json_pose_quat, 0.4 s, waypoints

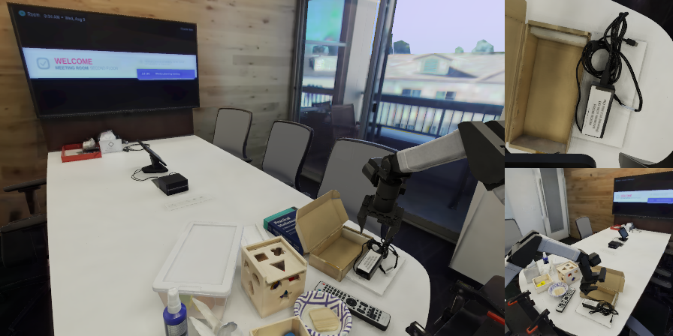R 456 -165 158, 18 -23 -96, -92 -39 -7, 66. Camera 88 558 640, 77 -53 -35, -56 -83 2
{"arm": {"position": [0.456, -0.165, 0.158], "rotation": [0.048, 0.824, -0.548, 0.138], "gripper": 0.066}}

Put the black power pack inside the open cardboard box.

{"arm": {"position": [0.453, -0.176, 0.127], "rotation": [0.064, 0.786, -0.608, 0.092]}}
